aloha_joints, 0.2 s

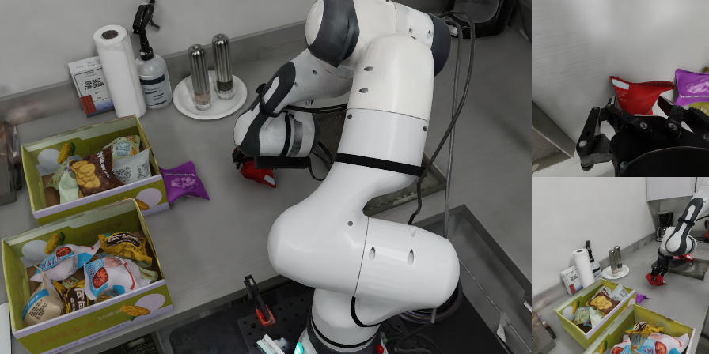R joints -37 48 22 -124 -9 177 -2, 561 -67 42, 20 23 -95, 19 95 26, 88. Camera -301 267 1103, 59 -25 -76, -40 -92 -1
[-0.652, 0.841, 0.391, -2.165, -0.152, 3.084, -0.026, 1.00]

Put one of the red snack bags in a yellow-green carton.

[-0.632, 0.901, 0.381, -2.112, -0.153, 3.095, -0.029, 1.00]
